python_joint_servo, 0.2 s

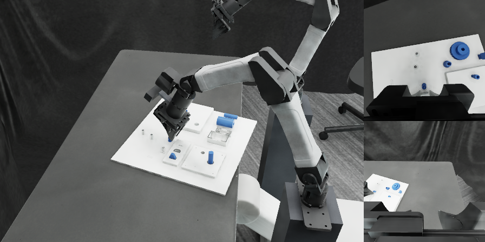R joints -28 75 76 -47 -22 -19, 318 -360 228, 74 4 -67, 2 -100 -4, 74. L joints -26 121 92 -34 0 0, 425 46 35, 41 -20 -89, -43 -90 0, 25. Camera 287 999 829, 9 -79 -61, -99 -12 0
right.servo_j([-0.487, 1.316, 1.326, -0.815, -0.392, -0.333])
right.gripper.move(0.074)
left.servo_j([-0.446, 2.112, 1.610, -0.594, 0.004, 0.000])
left.gripper.move(0.025)

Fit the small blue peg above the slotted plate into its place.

left.servo_j([-0.439, 2.146, 1.653, -0.586, 0.007, -0.002])
left.gripper.move(0.026)
